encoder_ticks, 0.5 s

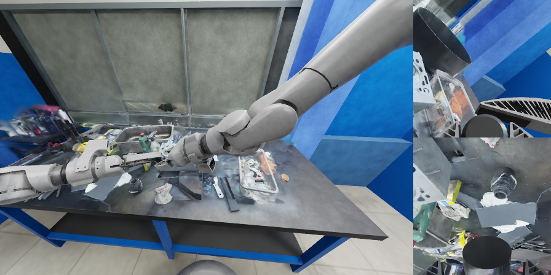R joints 93 -21 -138 -143 -65 -11 24, 409 192 356, 41 72 -56, -91 35 -21, 69. L joints 119 68 -60 -112 -104 38 -46, 415 223 360, 49 -86 -13, -51 -41 76, 40. Base. Camera 51 26 665, 86 -1 -50, 0 -100 2
3106,1808,483,426,1306,1921,2316,69,3400,2820,1369,768,860,2475,1525,40,0,0,2048

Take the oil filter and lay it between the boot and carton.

3147,1771,479,398,1316,1938,2298,70,3400,2820,1369,768,860,2474,1525,33,0,0,2048
